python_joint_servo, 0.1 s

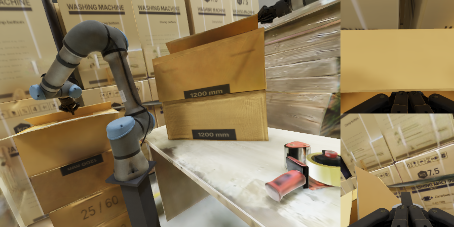R joints -57 -103 -57 -203 239 -161, 577 -99 599, 44 90 -7, 82 -43 -38, 0. L joints 1 -98 -108 -32 64 34, 239 1106 272, 43 49 -76, 75 -66 0, 0. Camera -464 44 353, 90 39 -20, 36 -91 -18
right.servo_j([-0.987, -1.806, -0.995, -3.550, 4.177, -2.806])
right.gripper.move(0.000)
left.servo_j([0.014, -1.709, -1.887, -0.552, 1.120, 0.593])
left.gripper.move(0.000)

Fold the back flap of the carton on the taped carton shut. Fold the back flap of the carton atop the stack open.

right.servo_j([-0.955, -1.732, -1.115, -3.555, 4.168, -2.838])
left.servo_j([-0.030, -1.736, -1.733, -0.656, 1.144, 0.552])
